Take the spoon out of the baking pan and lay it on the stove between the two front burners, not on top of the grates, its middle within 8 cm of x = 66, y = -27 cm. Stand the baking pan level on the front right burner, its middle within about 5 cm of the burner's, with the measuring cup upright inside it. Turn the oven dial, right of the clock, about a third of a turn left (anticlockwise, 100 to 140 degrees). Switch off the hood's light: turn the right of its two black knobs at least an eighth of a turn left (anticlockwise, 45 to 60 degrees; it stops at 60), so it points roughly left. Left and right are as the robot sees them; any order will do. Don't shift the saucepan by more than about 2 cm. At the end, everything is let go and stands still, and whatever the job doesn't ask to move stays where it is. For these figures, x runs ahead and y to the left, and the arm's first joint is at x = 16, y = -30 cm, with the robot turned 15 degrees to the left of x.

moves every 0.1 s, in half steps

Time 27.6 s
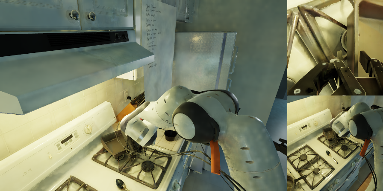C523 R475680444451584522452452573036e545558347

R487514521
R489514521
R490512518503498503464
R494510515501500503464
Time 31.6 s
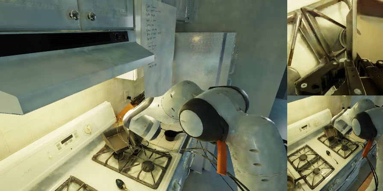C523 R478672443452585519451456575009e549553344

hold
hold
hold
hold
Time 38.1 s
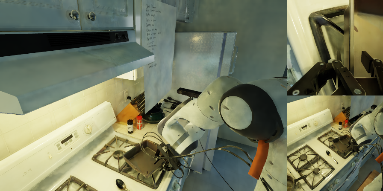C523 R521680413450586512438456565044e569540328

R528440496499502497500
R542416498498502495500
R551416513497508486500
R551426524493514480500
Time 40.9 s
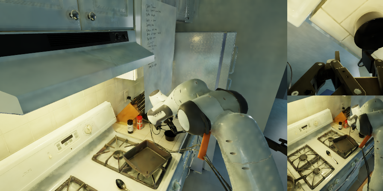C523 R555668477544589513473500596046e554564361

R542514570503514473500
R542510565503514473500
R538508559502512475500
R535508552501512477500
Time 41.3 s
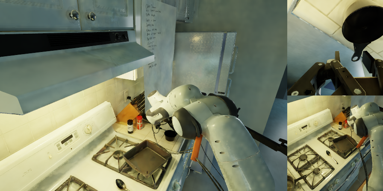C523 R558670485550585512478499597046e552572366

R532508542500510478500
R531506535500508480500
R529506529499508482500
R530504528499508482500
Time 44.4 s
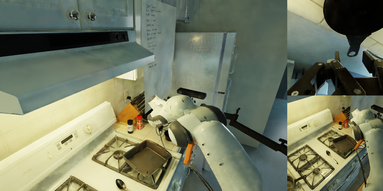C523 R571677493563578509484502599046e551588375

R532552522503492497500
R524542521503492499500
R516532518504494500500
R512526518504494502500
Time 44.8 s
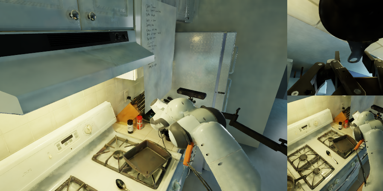C523 R574682494564577509483502599046e552590376

R508520516504494502500
R506518516504494502500
R503516514504494502500
R502514512504494502500
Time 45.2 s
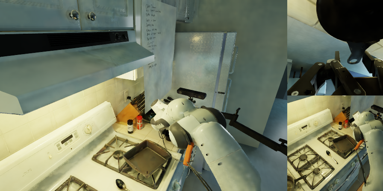C523 R575683495563577510483502598046e552590377

R502514512
R502514512
R502510510502496501460
R502508505500498500460
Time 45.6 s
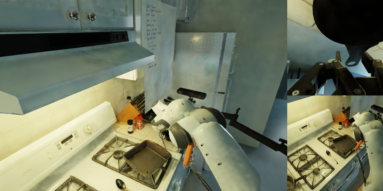C523 R575685496563577512481501598038e552591377

R500504504500500500460
R499500502500500500467
R498498504500500500477
R498498504500500500481
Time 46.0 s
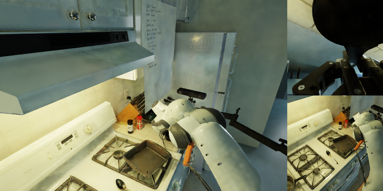C523 R575685496563577512481500598019e552591377

R499498502500500500481
R499498502500500500481
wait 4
R497486501
R496476498
R485446489
R477420477
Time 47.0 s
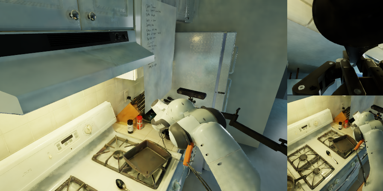C523 R575682498563577514480498598019e552590376

R464398463
R455386448
R461402442494500500490
R471424440492500499490
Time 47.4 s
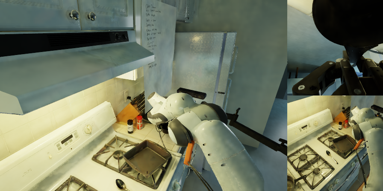C523 R568668496562577516480496598019e550584373

R489456448492502499490
R502478455490502498490
R507492462490502498490
R508496464492500499490
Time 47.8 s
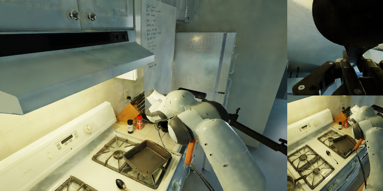C523 R566664494562577515481497598019e549580371

R507494468492500499490
R504492469492500499490
R503490473494500498490
R500492478
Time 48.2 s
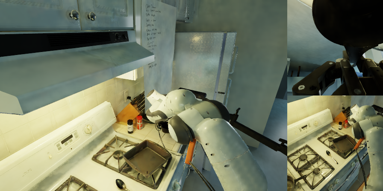C523 R567664492563577513480500598019e549579370

R499494487
R500498494
hold
R503502503
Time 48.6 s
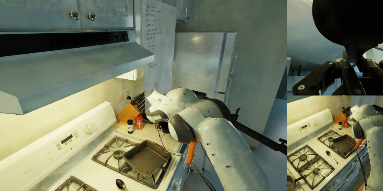C523 R567663490563577512480501598019e549577369

R502502505
R500502504
R498502506
R498502506
R498502506
R498502506
R498502506
R490500493
R481498483
R465492459
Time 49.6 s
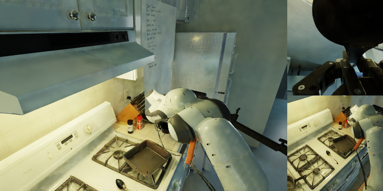C523 R566663489563576512480501598019e549577368

R454488435502504501490
R454484429
R452480417
R454480409
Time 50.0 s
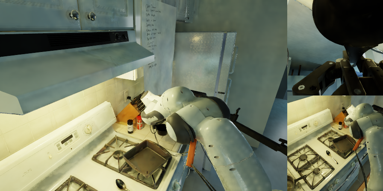C523 R557662482563576513480500598019e546572363

R455480405499506502490
R453484400499506502490
R451488399499506502490
R453492400502506501490
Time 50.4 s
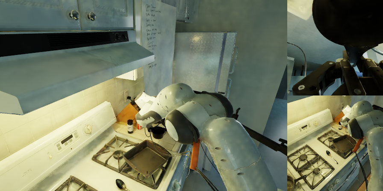C523 R550661472563576512481501598019e544567357

R453496400502506501490
R453498400502506501490
R452498402
R452498404
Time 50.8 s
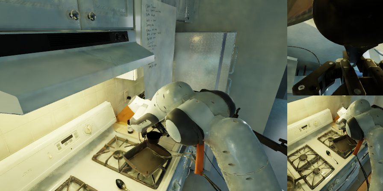C523 R540661458564576511482501598019e542561350

R449498405
R451498405501506503490
R450506407501506503490
R452514408501506503490
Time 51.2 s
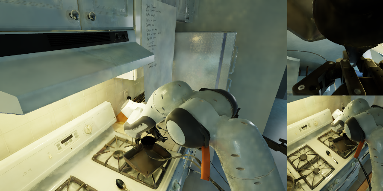C523 R532663446564576511482501598019e541558345

R462516421
R468528432
R475536442
R480538450501506503490
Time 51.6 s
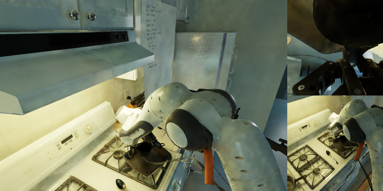C523 R526667437565575511483501598019e540557342

R486528466500506504490
R488530477502504505490
R489532485502504505490
R488536488502504505490
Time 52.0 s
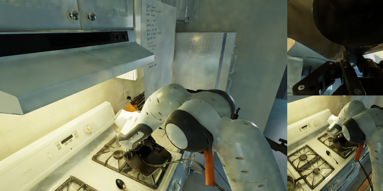C523 R526670434565575510483501599019e539557341

R485538489502504505490
R485534494501504507490
R486534496503504508490
R488532497503504508490
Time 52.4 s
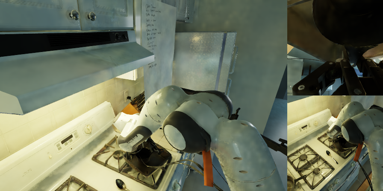C523 R525673433566575510483501599019e538558342

R488532497503504508490
R488530497501504507490
R488526497501504507490
R487522499501504507521
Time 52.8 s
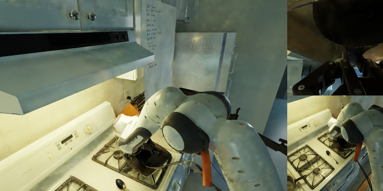C523 R525675433566575510483501599019e537559342

R487518499501504507521
R487516499501504507521
R487514499501504507513
R487514499501504507500
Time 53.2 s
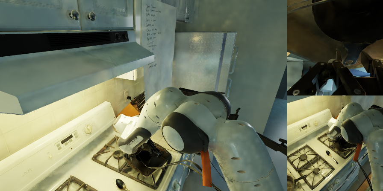C523 R525676433565575510483501599041e537559342

R489512500502504505500
R494510500
R497506501
hold
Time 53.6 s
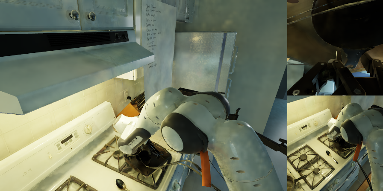C523 R524677433564576510485500599041e537560343

hold
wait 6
R496482500
R494468500501500503500
R484436497500498506500
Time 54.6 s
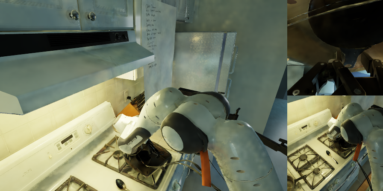C523 R523676434563577511485499599041e538559342

R479408493500498511500
R467400490496494520500
R461404486491488527500
R453426487486482533500
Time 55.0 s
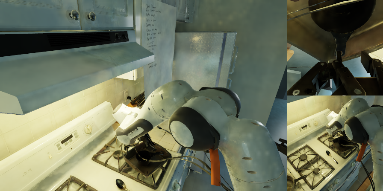C523 R516665435554583513483496598041e542554339

R448450489484478539500
R446470495484474543500
R446480495485472546500
R447482493487472547500
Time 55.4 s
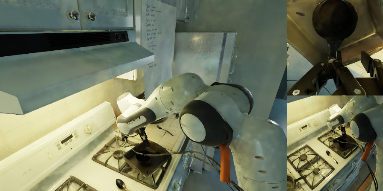C523 R506659436533594512474497596041e548550338

R445482492487472547500
R444480489488472545500
R444478489488472545500
R444480489490470545500
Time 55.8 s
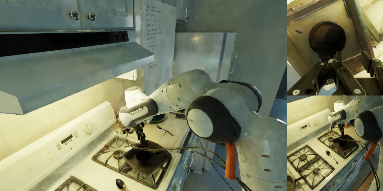C523 R496656438508599509464495593041e552549338

R443480491490470545500
R445480492490470545500
R443482491490472545500
R442480493490472545500
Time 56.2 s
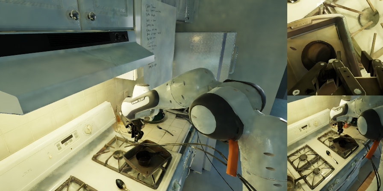C523 R486654438483598502455490589040e555548339

R439480496491472546500
R437480500492476544500
R435482505495482543500
R434488507494496541500
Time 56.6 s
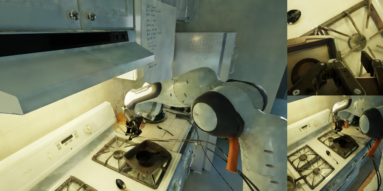C523 R477649438460591496451482585040e556549341

R433494509494510539500
R433498511493520536500
R435500510494526534500
R436502508494528534500
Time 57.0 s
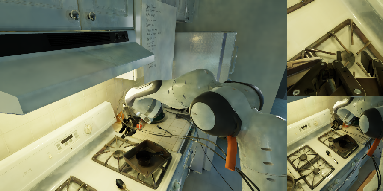C523 R467647440441581499466477591040e556550343

R439502505494530534500
R443502502494532534500
R445502501492532534500
R447502502492532534500
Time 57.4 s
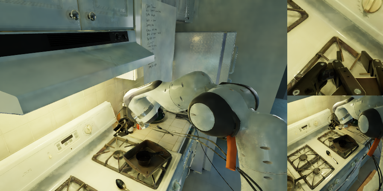C523 R457645442427568508488476596040e555551344

R447502502492532534500
R447502502493534532500
R446504503493534532500
R445502503495534533500
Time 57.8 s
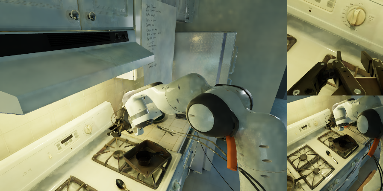C523 R449643443419555518508480598040e553552345

R443500506495532533500
R443500511495532533500
R447500517497530529500
R456502516498524521500
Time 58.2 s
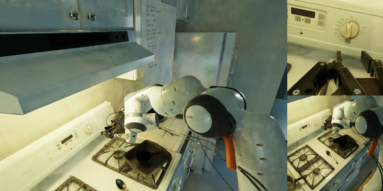C523 R441641444414539532530489595040e551554346

R461504516499520517500
R465504511499516513500
R466504508500514511500
R467504506501512509500
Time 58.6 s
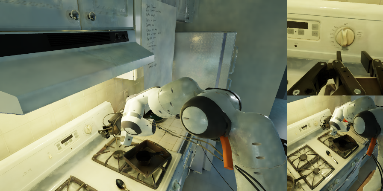C523 R437641445414532540540494591040e549556347

R470504505501510507500
R472506504501510507500
R472506504501510507500
R477506503502506505500
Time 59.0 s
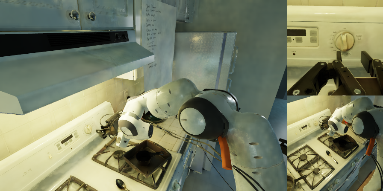C523 R434640446415528545546498589040e548557348

R481506503
R488506503
R490506502
R490506502
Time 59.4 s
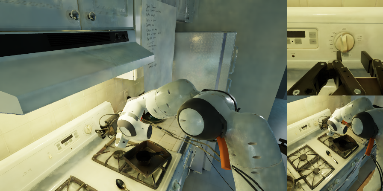C523 R433640446415527546547498588040e547557348

R489506500
R492504499
R496502500
hold
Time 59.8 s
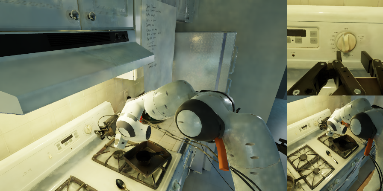C523 R432641446415527545546497589040e546558348

hold
hold
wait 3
R484506508
R466512518
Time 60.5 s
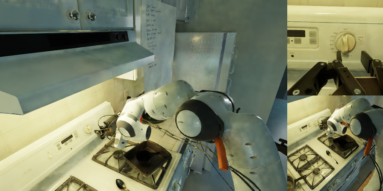C523 R432641446415527545546496589040e546558348

R449518528
R440526535
R441532538
R448532537496502494500
